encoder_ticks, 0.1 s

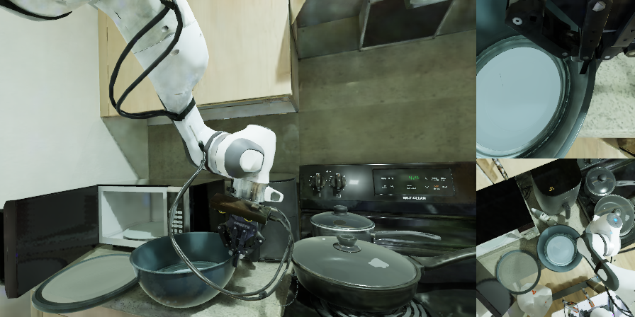R joints -12 13 2 -123 16 132 -24, 547 -55 105, -1 23 -97, 5 -97 -23, 6. Camera 0 -291 359, 93 38 2, 38 -93 -3
1913,2190,2068,644,2234,3545,1779,6

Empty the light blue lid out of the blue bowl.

1913,2188,2067,646,2230,3541,1782,0
